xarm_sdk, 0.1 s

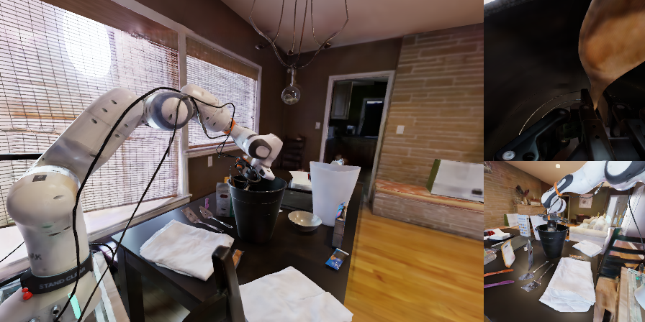R 632 7 176, -31 35 -88, 77 64 -2, 14. Camera 8 -625 549, 69 69 -20, 71 -70 3
arm.set_servo_cartesian([631.6, 7.4, 175.8, -179.0, -27.8, 129.3])
arm.set_gripper_position(136)

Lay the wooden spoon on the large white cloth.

arm.set_servo_cartesian([627.8, 8.3, 174.9, -179.9, -27.9, 130.1])
arm.set_gripper_position(0)
